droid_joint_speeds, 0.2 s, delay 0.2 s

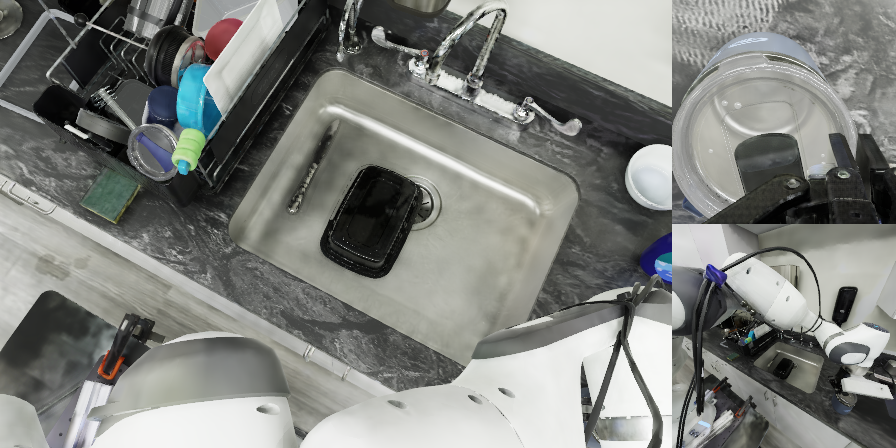R joints -47 36 -7 -91 5 124 -78, 414 -542 135, -3 4 -100, -35 94 5, 8. Camera 255 -222 943, 26 15 -95, 48 -88 0

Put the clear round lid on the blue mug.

[0.01, 0.00, -0.02, 0.00, 0.01, 0.00, -0.01, 1.00]
